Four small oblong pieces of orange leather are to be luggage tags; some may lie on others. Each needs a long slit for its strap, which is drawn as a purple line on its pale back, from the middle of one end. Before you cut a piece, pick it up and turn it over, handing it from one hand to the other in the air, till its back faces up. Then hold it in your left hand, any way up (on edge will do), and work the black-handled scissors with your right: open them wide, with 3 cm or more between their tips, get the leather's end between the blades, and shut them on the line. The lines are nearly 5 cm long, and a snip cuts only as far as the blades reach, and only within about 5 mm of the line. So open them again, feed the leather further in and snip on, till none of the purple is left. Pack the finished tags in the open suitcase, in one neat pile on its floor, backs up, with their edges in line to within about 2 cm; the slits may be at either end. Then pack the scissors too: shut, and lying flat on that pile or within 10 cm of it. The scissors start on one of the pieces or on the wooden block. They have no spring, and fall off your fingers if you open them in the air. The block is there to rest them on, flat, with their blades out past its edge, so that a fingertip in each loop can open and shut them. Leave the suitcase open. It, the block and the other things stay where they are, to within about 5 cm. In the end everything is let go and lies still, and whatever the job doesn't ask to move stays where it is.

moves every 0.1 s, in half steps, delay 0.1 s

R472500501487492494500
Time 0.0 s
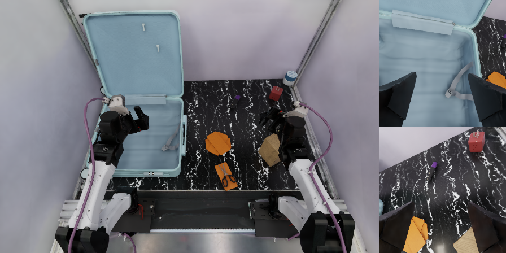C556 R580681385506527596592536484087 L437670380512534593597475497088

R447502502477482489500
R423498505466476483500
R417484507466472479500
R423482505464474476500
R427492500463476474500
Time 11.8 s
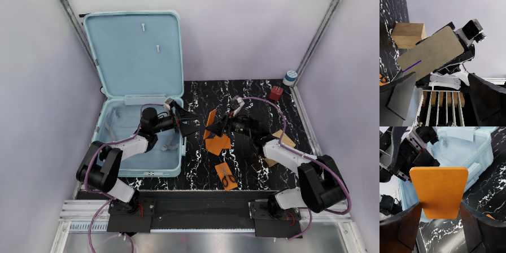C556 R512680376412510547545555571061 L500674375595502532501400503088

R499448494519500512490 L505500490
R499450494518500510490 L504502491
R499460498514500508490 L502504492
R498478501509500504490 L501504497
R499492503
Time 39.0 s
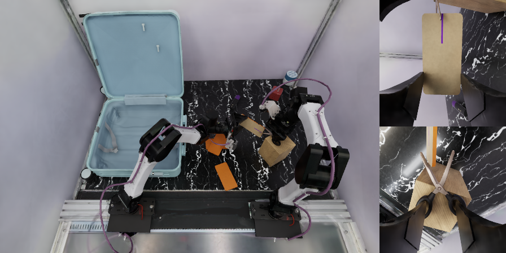C556 R586699370474595519564502577048 L558703390599513502488596476062

L519486507506492494490
L514490510504492495490
L512490511504494495490
L512490511504494495490
L512490511504494495490
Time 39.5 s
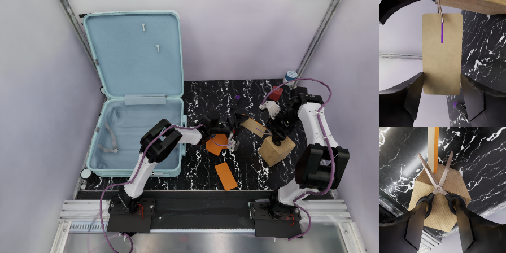C556 R586699370474595519564502577048 L559702390599513503488597477062

L509490511504494495490
L506490506502496496490
L503490505
L502492503
L501496502
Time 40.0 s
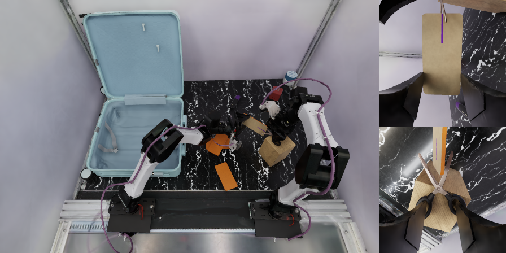C556 R586699370474595519564502577048 L560701391599511505490597479062

hold
L499504498
L499504498
L499504498
L499504498
L499504498
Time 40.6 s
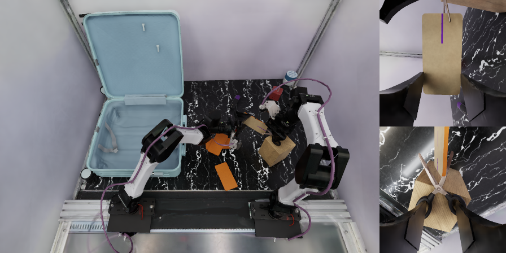C556 R586699370474595519564502577048 L561700391599510506491597479062

L497504499
L497504499
L497504499
hold
hold
L498504501
hold
L498504501
hold
L498508501
L499512503
L499512503
L499512503
L499508503
L499504503
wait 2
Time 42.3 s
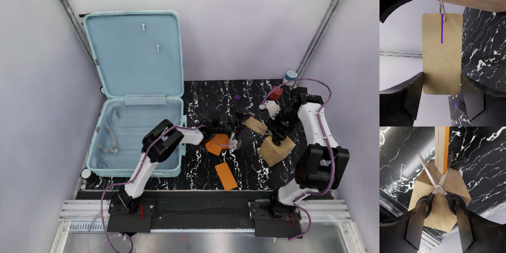C556 R586699370474595519564502577048 L561702391599511506490597478062

hold
hold
L502496499
L502496499
L500496500
L501496502
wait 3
R500500500500500500460
R501500502500500500460
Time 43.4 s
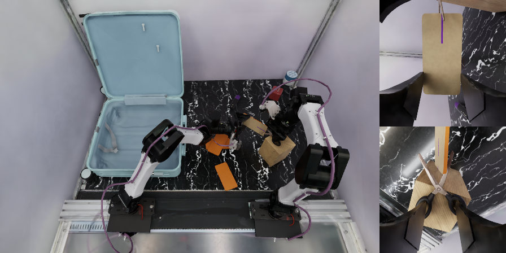C556 R586699370474595519564502577043 L561702391599511506490597478062

R499498503503498501462
R502498503502500499473 L498498504
R509498504502500496474 L492502514
R515498502502502492474 L484504527501492502490
R526500500500504488523 L486508530499488503490
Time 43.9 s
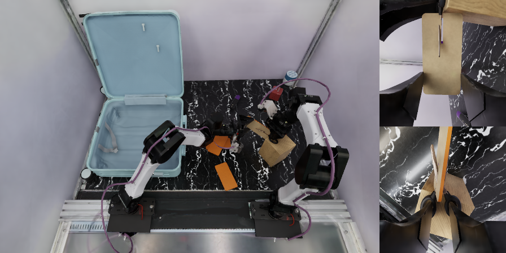C556 R582699371468593520562505578026 L564700386600509499491598480062

R528500496499504487524 L489510528499486503490
R528500496499504487523 L491510524499488503490
R515500502500500493500 L499508510499494503490
R499498506 L508506490
R491498508503496505500 L511504484
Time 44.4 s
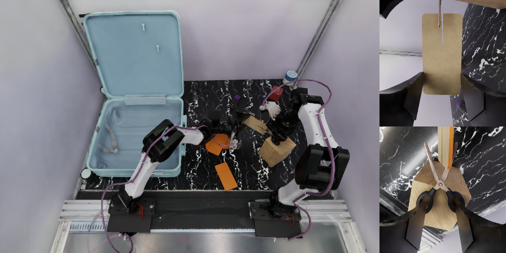C556 R587699369476595518565502576048 L561701392599510507492597479062

R488498507503496505500 L511502484
R488496507503496505460 L510502482
R491496508503496505460 L510502482
R490498506503498505463 L509502485
R492498505503498505486 L509500488
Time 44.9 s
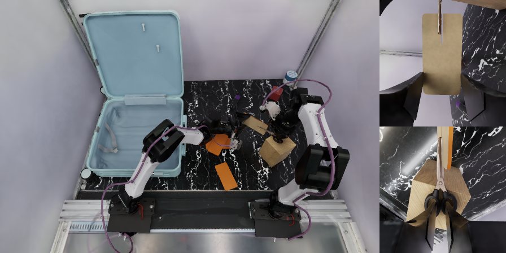C556 R587699369476595518565502576014 L561702392599510507492597479062

R490498506502498503486 L505500492
R493498507502498503486 L502500496
R494498506
R497498507
R497498507
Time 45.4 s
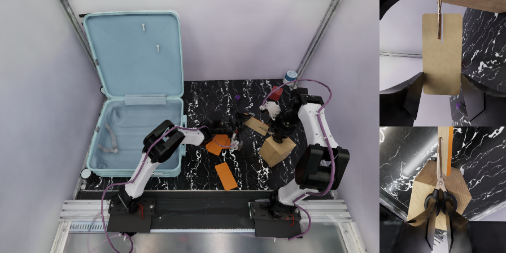C556 R587699369475595518565503576014 L562701391599510506491597479062

R499498506
R499498506 L501502497
R499498506
R499498506
R499498506
R500498504
R500496504
R500498504
R500498504
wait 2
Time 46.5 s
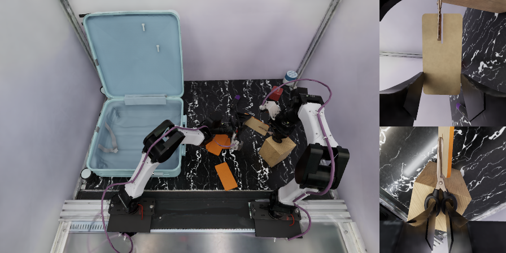C556 R587699370474595518564503577014 L562701391599510506491597479062

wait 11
R505490497 L477502516
R509484492 L454502536
R511482491 L449502539
R518486484 L427502545495498503490
R529494470 L410502551492492505490
R531498467 L415502546490490506490
R535500457498504497490 L410484533486484508490
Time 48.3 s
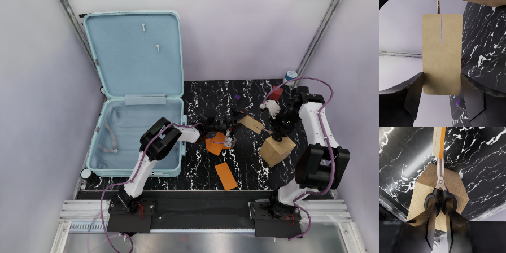C556 R587697371472594520562502578014 L555703394599511503490597477062

R532502449 L412452514486482504490
R524508447 L427426503492484498490
R514522451490502499490 L427404500492482495490
R505536455488502500490 L421408502489480497490
R500536458487502501490 L423438505486478500490
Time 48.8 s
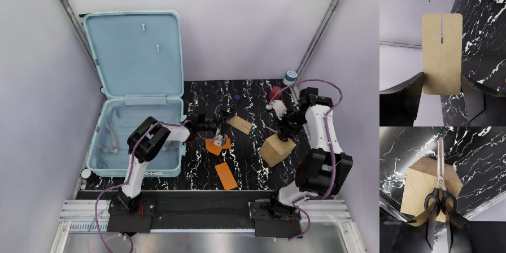C556 R591695369474594524563498578014 L542701393598518506485593468062

R502526461489502502490 L415444508482476502490
R502512466491502501490 L413446507480474503490
R502508466491502501490 L422458506482476504490
R502508466491504501514 L414450506482474504490
R502508466491504501507 L412448505480472505490
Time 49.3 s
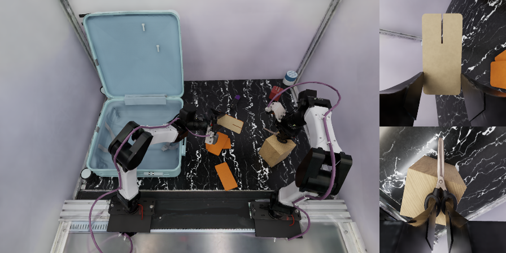C556 R591697368474594523562498578014 L531695389597523510483589457062

R502508466491504501507 L418462504480474505490
R503498463494504499500 L411464504478472507490
R502488461499504498500 L406468504476472508490
R502488461 L413482504478474507490
R500488462501504497500 L406482504476474508490
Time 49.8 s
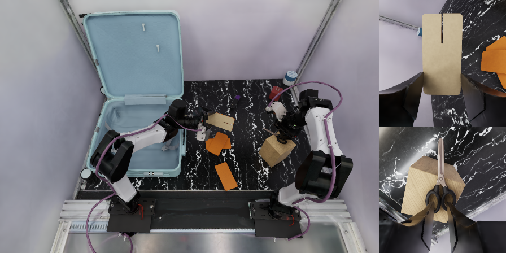C556 R591695368475593526562495578021 L517687386595529515484582445062

R500490462499504498500 L402484502476476508490
R500496462497504499500 L416492501476478508490
R497492464497504499500 L409492498476480508490
R494492464497506499500 L408496491474482507490
R493498466494506499500 L419500491477484505490
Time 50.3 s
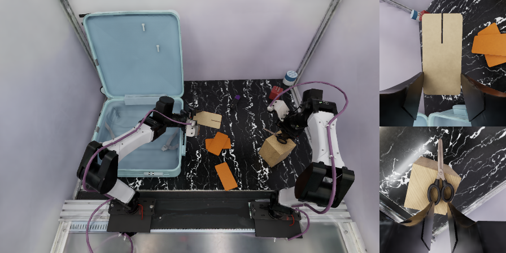C556 R591689367477591534562487577021 L503684386591536521486574434062

R471500476483516503500 L411498494477484505490
R452504487469528507500 L411498489477486505490
R451508490466530507500 L422500492479488504490
R451508497461538505500 L417498495480488505490
R456514494455546504500 L416494493482490504490
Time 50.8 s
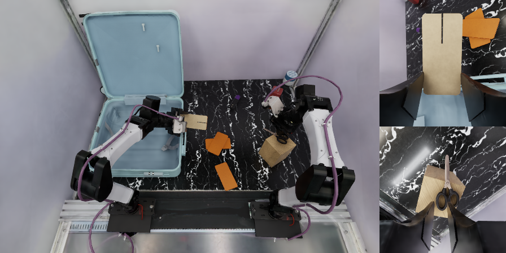C556 R583686369475591533566491575021 L487687384587544523489561422062

R466512491459542502500 L430486497488494503490
R456514494459544502540 L421484497488492503490
R453518492458548500540 L418486492486494504490
R459514490464542499540 L429486492489496502490
R449524494465546496528 L423490494486494504490
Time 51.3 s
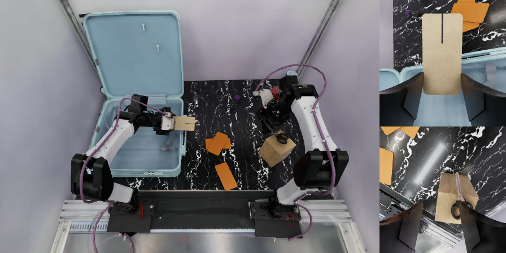C556 R572685373475594522578506562061 L473688384583551522492551414062

R446532493465550493523 L424500488483494503490
R453530496470548493512 L434500489483496503490
R446534500471550492500 L425506490480494503490
R447536505474554488500 L424510488477496505490
R454532510478550488500 L432508488479496501490
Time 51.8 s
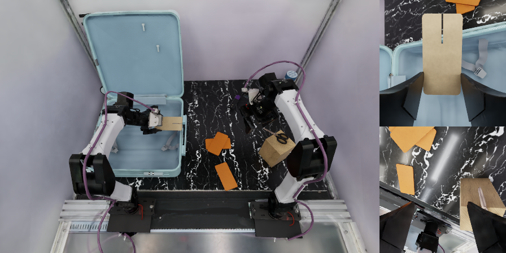C556 R559689375477596514589515543086 L460688383580556521495542409062

R445538513480550487500 L424514488478494502490
R445542518480554487500 L426520483476494503490
R457538517484550486500 L436518483478496502490
R452544521484552486500 L433530487475496506490
R453552520484556486500 L429542485472496508490
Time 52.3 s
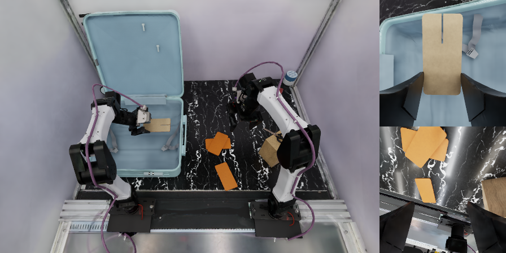C556 R547693378480598509596517523086 L447691383578560518498531405062

R466546517486548485500 L438540487476496508490
R466556517488550484500 L438554487474496511490
R468560517487552482500 L441564485475498513490
R477552516491548482500 L450554488477500512490
R476562518491550482500 L447566491475498513490
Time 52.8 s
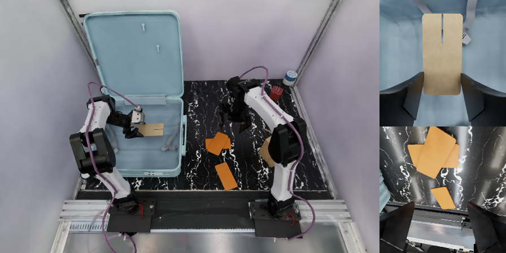C556 R535701380485599505599516495086 L438700382576564510499516401062

R479572515491552482500 L449572489475498513490
R487564513493546481500 L456562490480498513490
R486578511490548480500 L456572490481500512490
R486586508489550479500 L458576493483500511490
R492582505490546480500 L462572493485498509490
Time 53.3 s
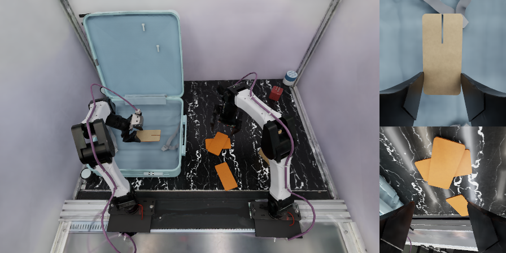C556 R528710384488599504595512472086 L432712382573568502498505400062

R501584502491534482500 L469568488486498508490
R512580497494524483500 L475556487493498507490
R522578493494518483500 L480546487494498506490
R524574490493514481500 L483542487493498504490
R524568490493512481500 L483538487493498504490
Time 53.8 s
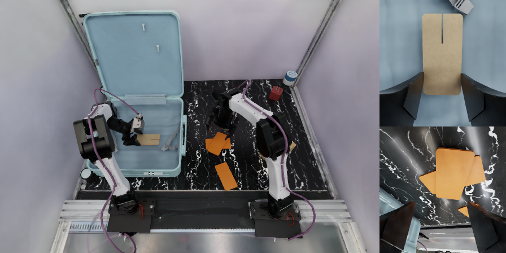C556 R524719385490599504590511458086 L430721382571570499497501400062

R523562488493510481500 L483534487493498504490
R524558485493508481500 L483530484493498504490
R527558483491508482500 L483528484493498504490
R529558482491506482500 L483528484492498503490
R529558482491506482500 L485530483492498503490
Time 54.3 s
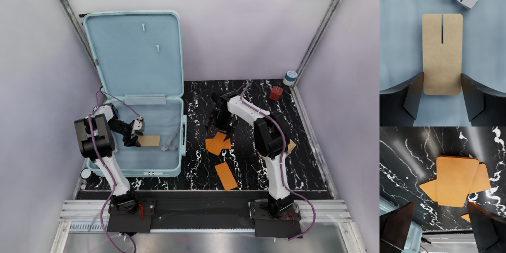C556 R523724386490599505589511456086 L430725383571570499497502400062

R529552482491506482500 L485526483492498503490
R531546481491506482500 L485520483492496503490
R530540479491506482500 L485516483492496503490
R531538478491506482500 L485514483492496503490
R531538478491506482500 L486514481492496503490
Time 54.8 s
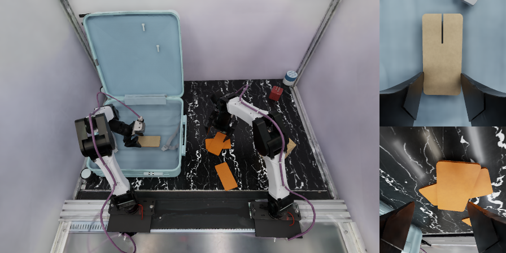C556 R523726387490599505589511456086 L430727383571570499497502400062

R531538478491506482500 L486512481492496503490
R528532480492506484500 L487512482492498503490
R520520487494504487500 L491506489494498501490
R512508493497502492500 L497504495
R506500494 L501500494
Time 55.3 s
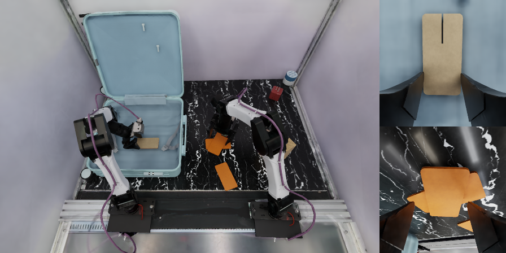C556 R526731385497600502588504453086 L428728381570571499499500400062

R501498494 L502498496
R500498496 L502498496
R500496496 L501498497
R501496497 L502498499
R501496497
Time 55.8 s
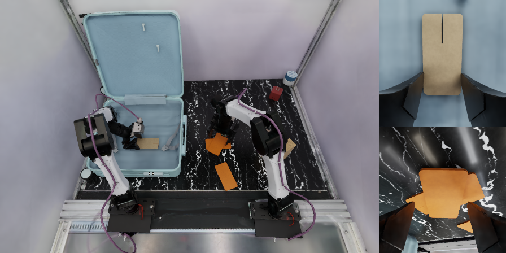C556 R527731385498600502588503453086 L428728381570571498499498400062

hold
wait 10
R498502501497498499500
R500508500496496498500
R500514500494498499500
R499520503494498499500
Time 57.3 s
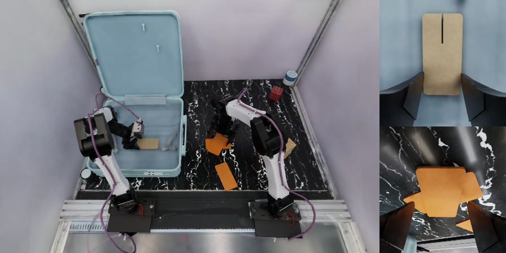C556 R527731384499600501588501453086 L428728381570571498499498400062

R499524503494498499500
R501528502493498497500
R501528502493498497500
R501528502493498497500
R501528502493498497500
